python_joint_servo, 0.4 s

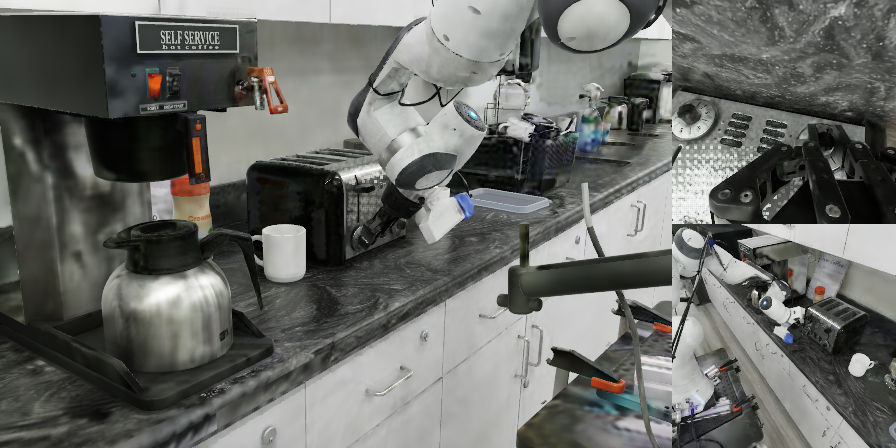R joints 69 54 -54 -120 139 164 -105, 628 48 50, 66 -9 -75, -9 98 -20, 20. Camera -142 989 405, 65 -71 -26, -74 -67 0
arm.servo_j([1.196, 0.940, -0.938, -2.094, 2.419, 2.861, -1.835])
arm.gripper.move(0.020)

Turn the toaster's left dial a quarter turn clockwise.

arm.servo_j([1.000, 0.758, -0.883, -2.187, 2.287, 2.553, -1.739])
arm.gripper.move(0.000)
